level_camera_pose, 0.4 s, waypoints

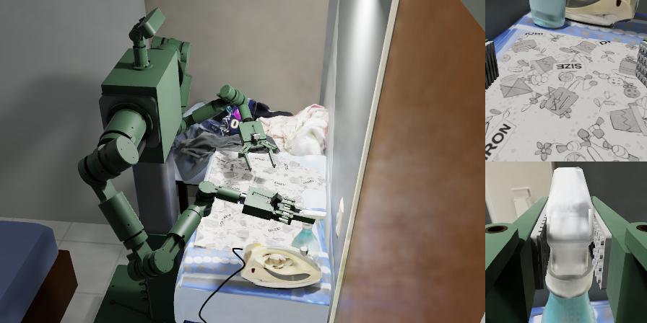R 215 1083 1270, 96 19 -18, -19 3 -98, 20. L 76 1129 1606, 24 34 -91, -97 0 -26, 84. Camera 1283, 0 56 83, 100 0 0
R554771567596519482481503402020 L519782652524534409403500474084

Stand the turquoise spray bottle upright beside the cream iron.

R554772567597519482481503402015 L519782652524534409403500474085
